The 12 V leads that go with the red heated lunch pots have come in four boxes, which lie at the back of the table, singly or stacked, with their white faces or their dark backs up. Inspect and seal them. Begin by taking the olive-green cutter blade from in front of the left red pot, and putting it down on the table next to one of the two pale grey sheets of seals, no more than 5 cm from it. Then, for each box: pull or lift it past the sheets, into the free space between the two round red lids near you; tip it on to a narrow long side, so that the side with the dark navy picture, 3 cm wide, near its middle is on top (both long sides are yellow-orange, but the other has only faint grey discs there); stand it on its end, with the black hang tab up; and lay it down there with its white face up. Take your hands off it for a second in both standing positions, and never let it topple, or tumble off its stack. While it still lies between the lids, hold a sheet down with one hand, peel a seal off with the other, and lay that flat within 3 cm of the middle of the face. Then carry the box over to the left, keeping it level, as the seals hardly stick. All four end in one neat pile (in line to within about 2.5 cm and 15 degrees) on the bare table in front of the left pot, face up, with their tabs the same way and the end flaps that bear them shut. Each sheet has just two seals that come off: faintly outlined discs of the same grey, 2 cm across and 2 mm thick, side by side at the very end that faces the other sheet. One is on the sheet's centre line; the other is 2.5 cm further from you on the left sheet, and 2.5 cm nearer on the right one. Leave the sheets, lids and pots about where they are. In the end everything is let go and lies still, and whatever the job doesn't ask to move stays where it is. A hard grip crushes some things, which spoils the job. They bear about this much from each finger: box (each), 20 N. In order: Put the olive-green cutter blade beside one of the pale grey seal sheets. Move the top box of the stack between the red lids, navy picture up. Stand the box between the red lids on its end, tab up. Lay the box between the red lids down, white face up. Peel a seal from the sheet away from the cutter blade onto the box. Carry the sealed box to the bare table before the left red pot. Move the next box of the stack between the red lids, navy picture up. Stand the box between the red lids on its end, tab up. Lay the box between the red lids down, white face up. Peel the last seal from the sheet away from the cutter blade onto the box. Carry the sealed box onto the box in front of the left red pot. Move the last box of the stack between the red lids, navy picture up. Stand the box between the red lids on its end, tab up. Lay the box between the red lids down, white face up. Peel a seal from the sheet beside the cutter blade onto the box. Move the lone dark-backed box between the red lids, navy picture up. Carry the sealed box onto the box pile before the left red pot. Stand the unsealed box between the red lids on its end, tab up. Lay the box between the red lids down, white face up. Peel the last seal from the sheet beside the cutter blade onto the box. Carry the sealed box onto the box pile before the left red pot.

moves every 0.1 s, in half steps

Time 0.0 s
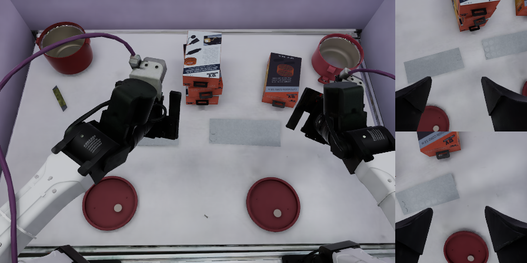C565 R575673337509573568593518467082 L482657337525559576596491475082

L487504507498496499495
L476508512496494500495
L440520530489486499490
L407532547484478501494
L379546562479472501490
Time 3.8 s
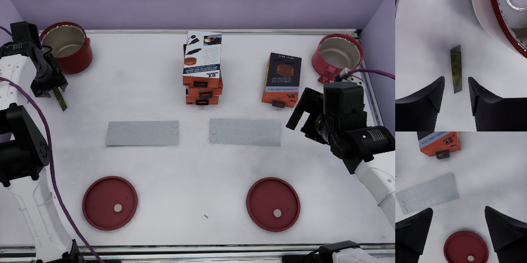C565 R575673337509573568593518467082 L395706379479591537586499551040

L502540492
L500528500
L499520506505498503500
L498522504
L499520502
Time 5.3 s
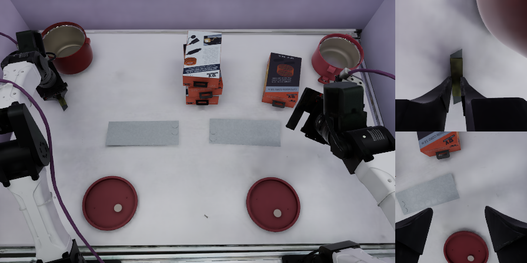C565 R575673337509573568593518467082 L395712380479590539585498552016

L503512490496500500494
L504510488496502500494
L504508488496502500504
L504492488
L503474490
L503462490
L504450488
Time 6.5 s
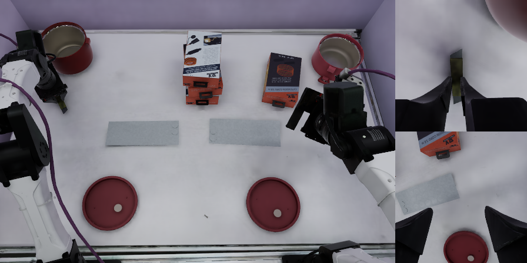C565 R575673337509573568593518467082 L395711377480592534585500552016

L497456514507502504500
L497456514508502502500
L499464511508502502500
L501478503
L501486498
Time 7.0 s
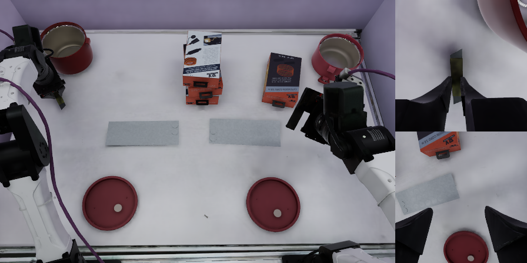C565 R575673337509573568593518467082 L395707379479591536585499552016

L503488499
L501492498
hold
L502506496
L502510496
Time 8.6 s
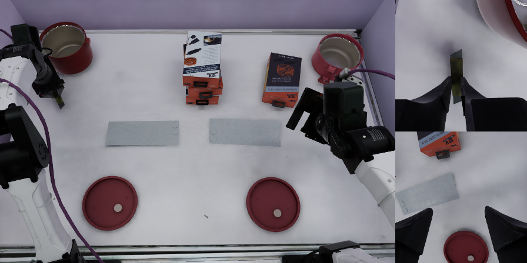C565 R575673337509573568593518467082 L395706378479590537586499551016

L523498489500518500500
L556494468500544500500
L585480456502568501500
L612468447506590501500
L632460452513606500500
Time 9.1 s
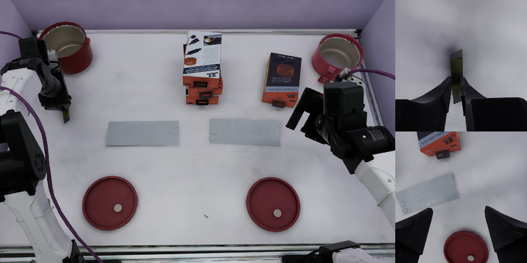C565 R575673337509573568593518467082 L406707367491592537597500525016

L641470452514614498500
L639482447510618498500
L636492443507618499500
L637498437505618498500
L641502430504618497500
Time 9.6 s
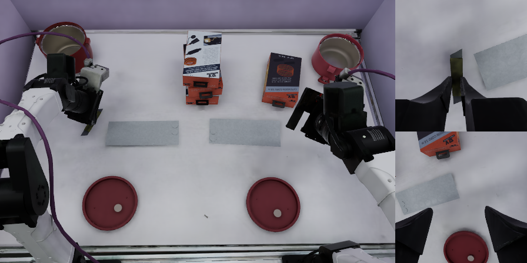C565 R575673337509573568593518467082 L429703356516591538594498465016

L641502425504620496500
L642506419502620496500
L640510409497618496500
L635514405495616497500
L632518403493612496500
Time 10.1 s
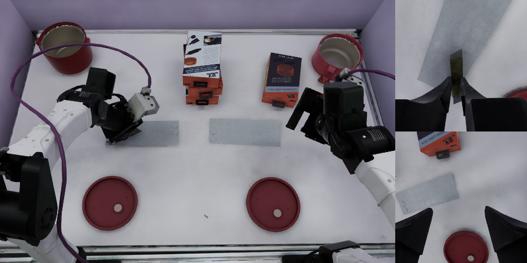C565 R575673337509573568593518467082 L459704342539590518542501409016

L606518415493594496500
L583520425491576495500
L548524446490548497500
L525532459490528497500
L511540470487516498500
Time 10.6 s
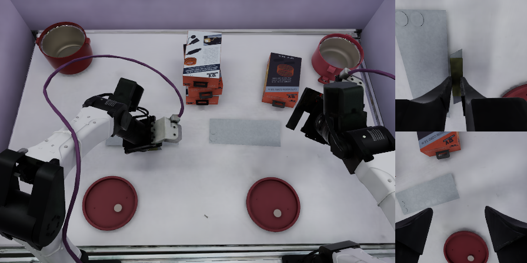C565 R575673337509573568593518467082 L471706333543590504505502400016

L508544475487510498500
L511536483490506497500
L511536483488504496500
L509532482487504498508
L509530482487504498500
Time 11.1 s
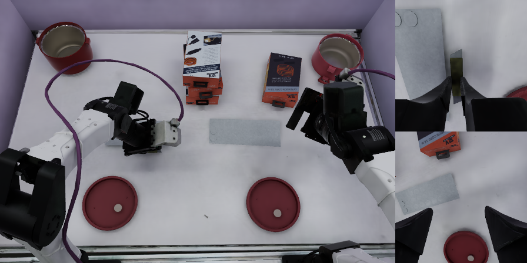C565 R575673337509573568593518467082 L471708333543590504504503400017

R495500502 L510528480486504497514
R489498504501498498500 L508528479486504497513
R460494518501496489494 L507526481487504498510
R429490529503492481494 L505514487492502498500
R389480551505488471492 L503490490
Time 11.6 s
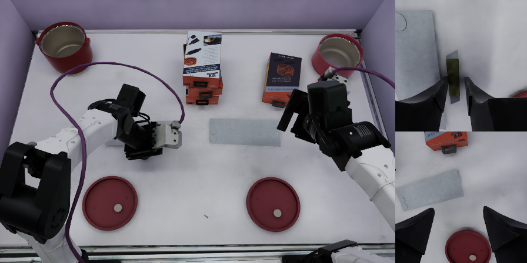C565 R567675339508575566595513473076 L472711331544590499503498400029

R375462567511490465500 L501470494
R368452575516494459494 L496438491498496499507
R370452575517496457500 L491408491501490498507
R377456570516496454494 L477382484508470493513
R381458567517496453500 L464364477516450486509
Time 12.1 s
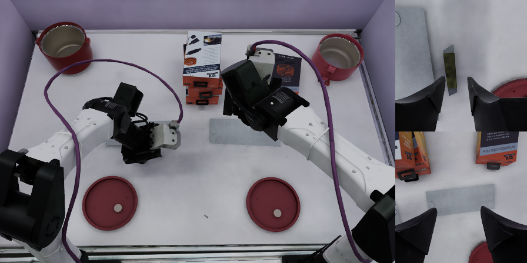C565 R535671352514569571599494487067 L471704327544590499506496400040

R382458566515496452494 L445358459518428482514
R379458562515494449500 L426370438512412481509
R397462553512492450500 L421382431506404479514
R416470543509492451500 L421388431505402478509
R461498528505496455500 L420398433502404479509
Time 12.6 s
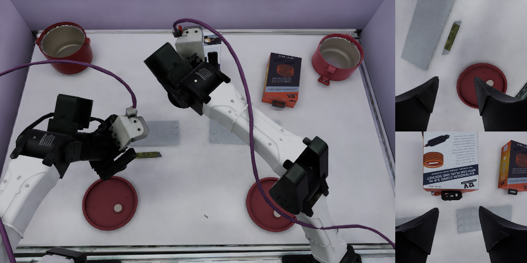C565 R505667366519559578597476494063 L458678317549581533552503415059

R494518521503500463500 L422404433500406482500
R524530505500502469500 L435432447497422487500
R524518505502502479500 L447452458496436491500
R519502507505502485500 L463470479496456496500
R515480510509504491500 L471478495498470499500
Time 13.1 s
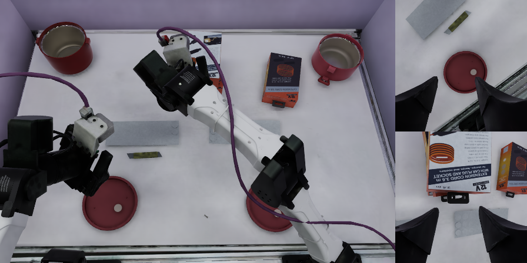C565 R505676367525559576593464497063 L450668307542577548579496438062

R512468511512504495500 L478480504501480503500
R513470509511504496500 L479478510504484504500
R513470509511504496500 L480478512506486505500
R513470509511504496500 L481476515509488505500
R512472506509504496500 L484476514509490505500
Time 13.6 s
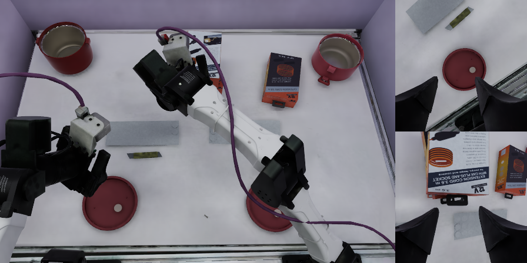C565 R505675368527557578593463496063 L448667307539578549582495443062

R510476503506502496500 L489480512509494505500
R506480501 L495488506505496503500
R503482499 L498494504
R500486500 L501496503
R500486500 L504496502
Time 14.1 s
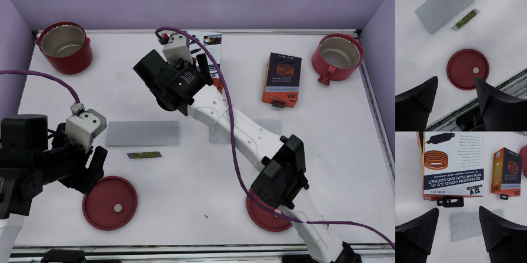C565 R506674368529555578592460495063 L446666308536578551584498445062

R500486500 L504496502
R498488499 L504496502
R498492499 L504498502
R498496499
hold
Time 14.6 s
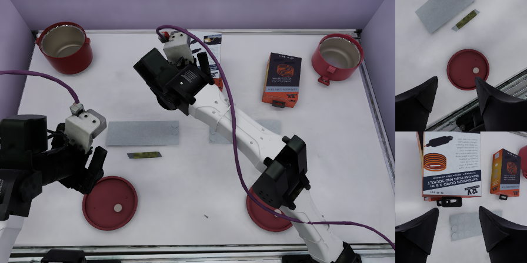C565 R506672368528555579592461494063 L446666308536578552584498445062

hold
hold
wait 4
R500516504501500503500
R501528507503500504500
R502542510504498504494
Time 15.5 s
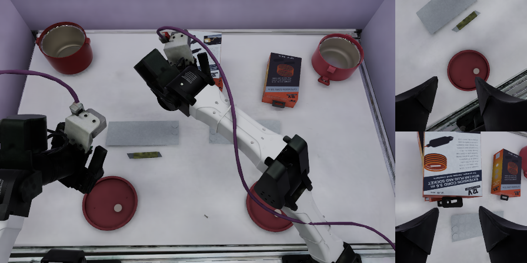C565 R506673368528554579592462494062 L446665309536577553584498445062

R500548513504498504494
R496544516505498507500
R492530516505498507500
R492528512
R493526510
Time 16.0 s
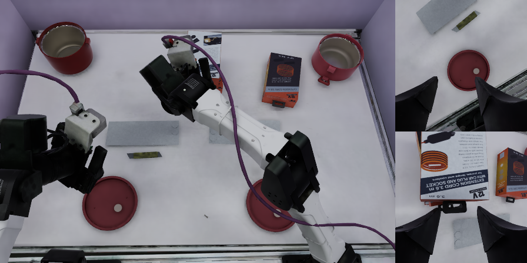C565 R507678370527553581593464493057 L446665309536577553584498445062

R495528509
R496530504
R498534504
R498538504
R499538502494498499500
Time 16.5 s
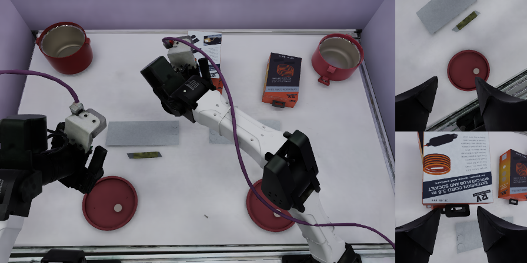C565 R506679372526552582593465492057 L446665309536577553584498445062

R498532499494498499500
R498532499494496499500
R496532498494496499500
R496532498494496499500
R497532496495496497500
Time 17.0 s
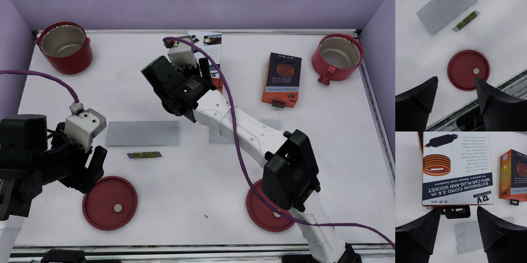C565 R506680372526552582594466492057 L446665309536577553584498445062

R497530496495498497500
R499522497496498498494
R497510501498500499494
R497510501498500499488
R500508500498500499488
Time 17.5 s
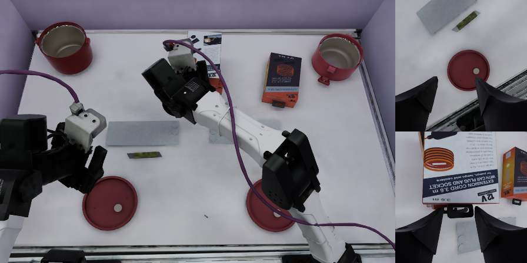C565 R506682371525553581594465494046 L446665309536577553584498445062

R500508500498500499488
R500508500498500499488
R498508499498500499491
R498506499498500499494
R498506499498500499495
R500506500498500499495
R500506500498500499505
R500506500
R500506500
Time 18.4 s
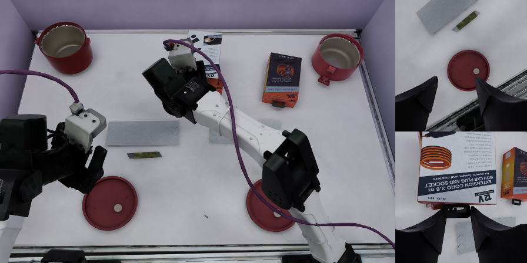C565 R507682372525553581594465494037 L446665309536577553584498445062

R500506500
R500506500
R500506500
R498506499
R498506499
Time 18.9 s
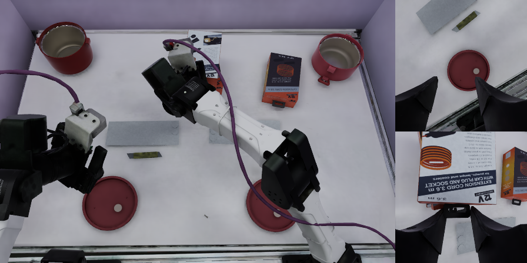C565 R506682372525553581593465494037 L446665309536577553584498445062

R500506500
R501506498
R501504498
R501504498
R501504498
R501504498
R501504498
R501504498
R501504498
R501504498
R501504498
R501494498
R500486496
R499462488500498500500
R500440482500496500500
R501430462500480500500
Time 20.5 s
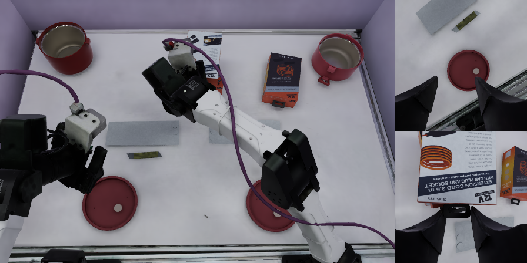C565 R507682371525555580593464495037 L447665309536577552584498445062

R496422446504466502500
R491420417505440503500
R476412401508420506500
R459408399513406513500
R444402407517400520500
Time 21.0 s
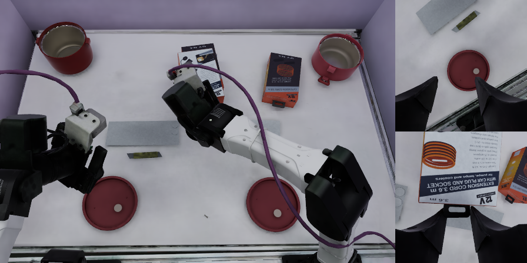C565 R511682352499563578586461532036 L447665309536577552584498445062

R440400418515404528500
R442402424512410530500
R453406434498426539504
R466416438485440544500
R482428437466452550500
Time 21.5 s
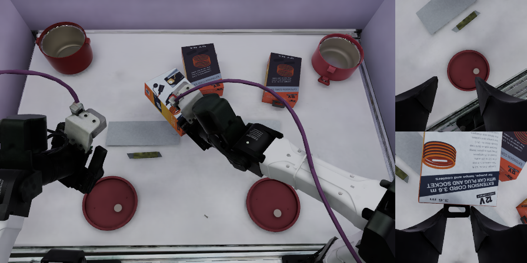C565 R507675337457566561567479571035 L447665309536577552584498445062

R501446431448458550500
R509462415434460552500
R507468403425460556500
R502470394421458559500
R500470390419458562500
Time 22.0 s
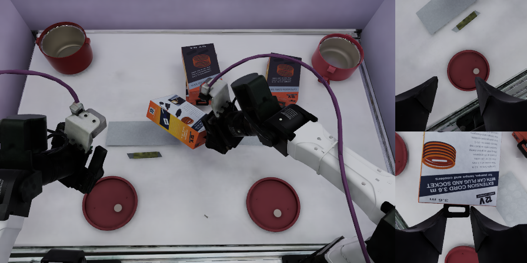C565 R513677327432571521554528579035 L447665309536577552584498445062

R501480386419456562500
R501492386416456560500
R505506388414454560500
R508508392417456559500
R508500403428460558500
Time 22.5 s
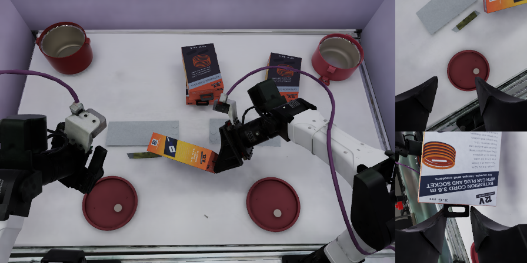C565 R517685311417548473528578555035 L447665309536577552584498445062

R508488417441466555500
R505482437460476549500
R497476461475484541500
R492478485494494535500
R488486501503498530500
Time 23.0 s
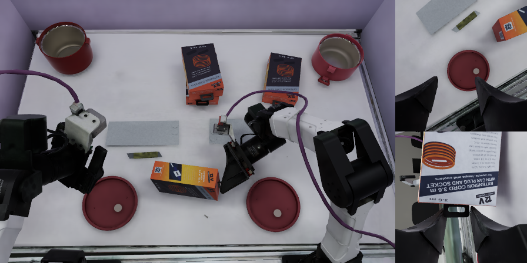C565 R520693301416526452509594534035 L447665309536577552584498445062

R487498507507502526500
R487510507505504521500
R489512508504504518500
R490512506505504516500
R492514507504502513500
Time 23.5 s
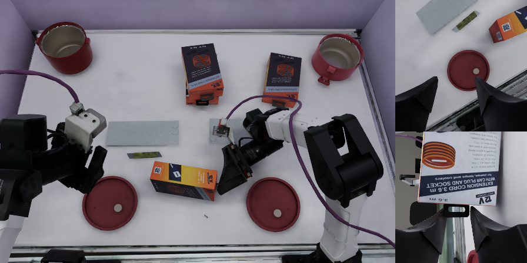C565 R519698301414520453503594534035 L447665309536577552584498445062

R496516504504502509500
R496514503504500506500
R500510500
R501506498
hold
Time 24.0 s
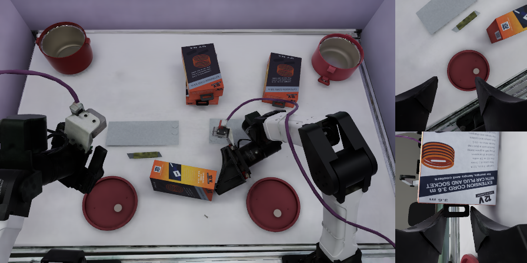C565 R518700302413517453499594535035 L447665309536577552584498445062

R503500499503500499522
R503500499503500499522
R503498499503500499518
R500496500
R504492500
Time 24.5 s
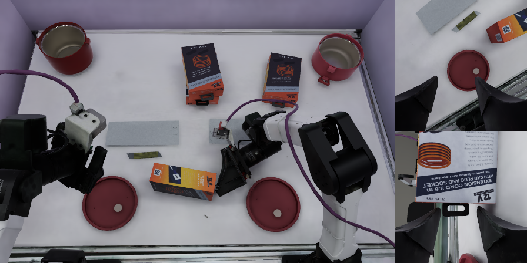C565 R518701302413518453500594535057 L447665309536577552584498445062

R506492501
R523486498
R540482496
R543464495513500500507
R540450496527500500507
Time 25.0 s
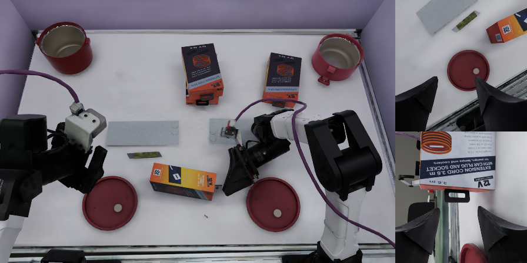C565 R523700302413518455502594535059 L447665309536577552584498445062

R527422496556500499511
R519392498582500501507
R499384506606502500511
R484394519614506500507
R462426521612510496510
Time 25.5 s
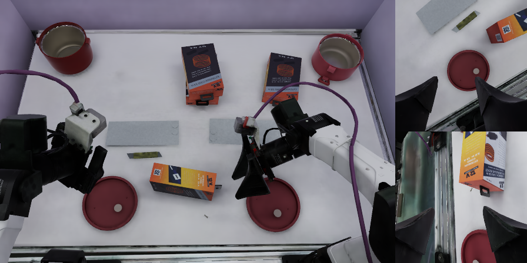C565 R527682300412537470502566575076 L447665309536577552584498445062

R443450529610512495506
R431472539600514497500
R426482550592516499500
R430500554569516501500
R437512553549516505500
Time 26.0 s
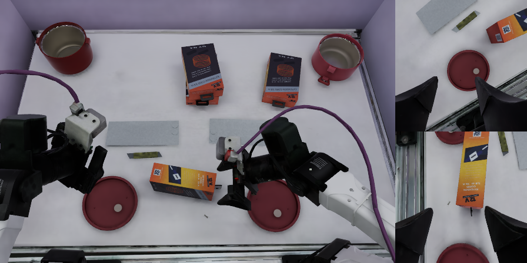C565 R516679299414551496504514599081 L447665309536577552584498445062

R453506548532514507500
R465502538521512506500
R474488529516508508500
R478482520513504509500
R484482514512502508500
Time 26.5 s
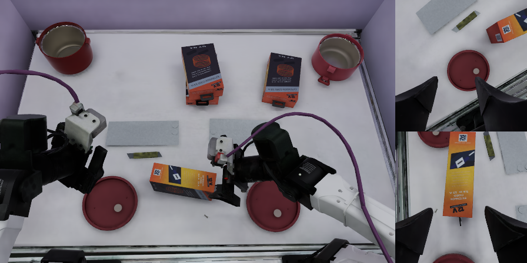C565 R513682303414551505509505599081 L447665309536577552584498445062

R486486511508500506500
R487486509508500506500
R486486506506500505500
R488486505506500505500
R491490504504500504500
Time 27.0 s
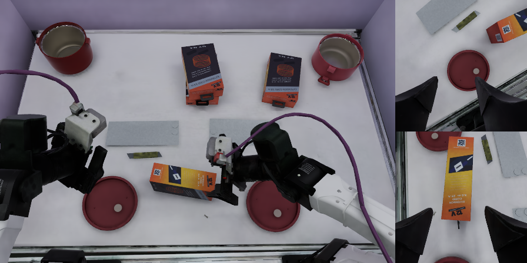C565 R512681304413550506509503600081 L447665309536577552584498445062

R496492504
R499496502
R500498500
hold
hold
R497512496500502500500
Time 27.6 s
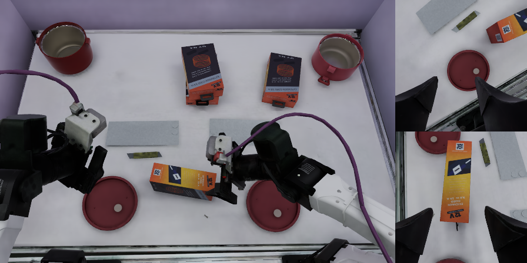C565 R511680304413548507509502600081 L447665309536577552584498445062

R494522495500504500500
R488544492498508499494
R485558495498512499494
R484556501500512500488
R485546508502510501492
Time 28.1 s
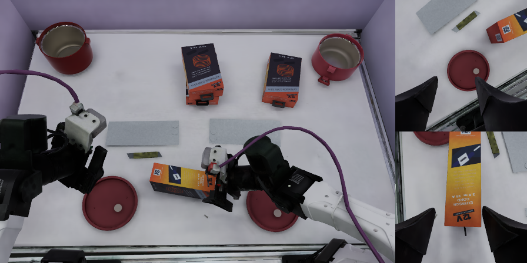C565 R510691301414551509513505599071 L447665309536577552584498445062

R484528514504508504493
R483520516506506505500
R487514512504504504500
R491510509504502504500
R494502508504502504494
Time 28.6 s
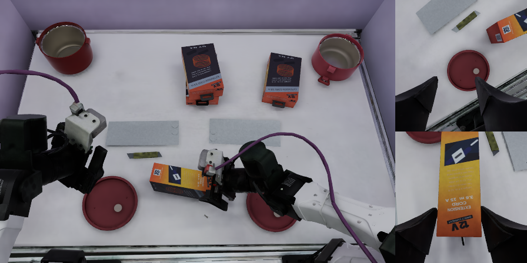C565 R508695302414549512515503599066 L447665309536577552584498445062

R495500506504500502494
R498500504502500501488
R498502504500500500488
R498500504502500501488
R499500502500500500491
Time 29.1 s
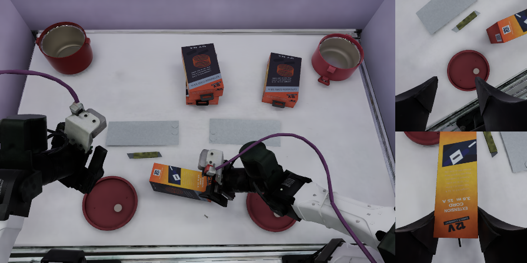C565 R507695303413549512515503599050 L447665309536577552584498445062

R499500502500500500493
R499500502500500500494
R499500502500500500494
R499498502500500500504
R499480502501498498500
R500460500
R499440502510488485500
R500424500518478473500
